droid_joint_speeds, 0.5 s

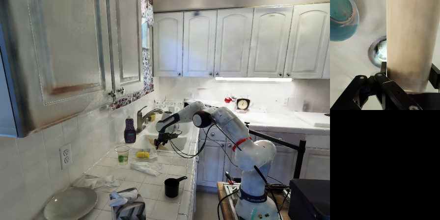R joints -49 54 -1 -72 8 140 -8, 544 -614 135, 23 -15 -96, 71 70 6, 58. Camera 374 864 826, 8 -97 -23, -100 -8 0

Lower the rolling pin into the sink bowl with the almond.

[0.01, 0.35, -0.02, 0.37, -0.01, -0.14, 0.03, 0.79]
